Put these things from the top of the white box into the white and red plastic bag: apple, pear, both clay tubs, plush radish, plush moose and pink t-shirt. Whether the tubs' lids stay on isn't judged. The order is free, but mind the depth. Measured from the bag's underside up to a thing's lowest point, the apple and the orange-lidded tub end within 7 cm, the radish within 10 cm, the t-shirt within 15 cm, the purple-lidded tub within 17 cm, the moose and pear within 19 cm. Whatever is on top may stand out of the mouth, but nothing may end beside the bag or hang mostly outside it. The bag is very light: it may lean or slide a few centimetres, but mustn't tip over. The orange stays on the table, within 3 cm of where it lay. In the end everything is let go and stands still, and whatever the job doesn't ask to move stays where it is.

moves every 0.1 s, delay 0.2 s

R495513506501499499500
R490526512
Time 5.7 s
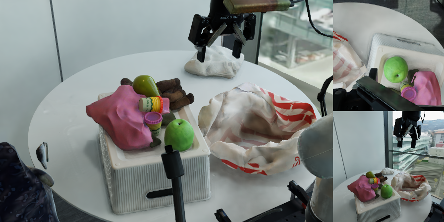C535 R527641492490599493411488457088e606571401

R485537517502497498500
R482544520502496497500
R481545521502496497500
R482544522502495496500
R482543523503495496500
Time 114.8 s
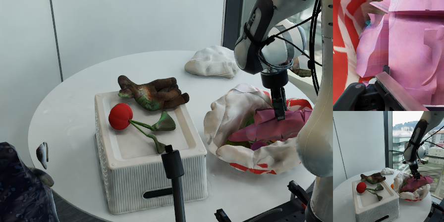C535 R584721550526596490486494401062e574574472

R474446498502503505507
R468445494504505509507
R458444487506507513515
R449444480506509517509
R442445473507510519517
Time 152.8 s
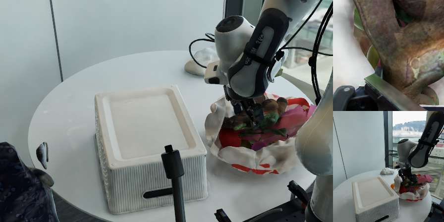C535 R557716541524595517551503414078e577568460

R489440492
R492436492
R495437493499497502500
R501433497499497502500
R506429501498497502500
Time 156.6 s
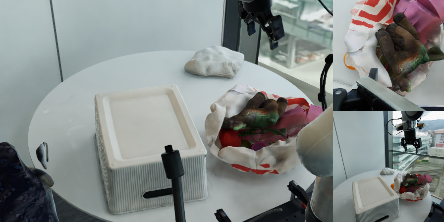C535 R563656545524596517551502414088e594562428

hold
hold
hold
hold
hold
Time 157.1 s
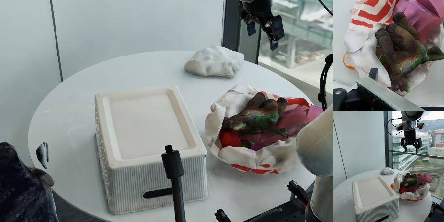C535 R563656545524596517551502414088e594562428

done
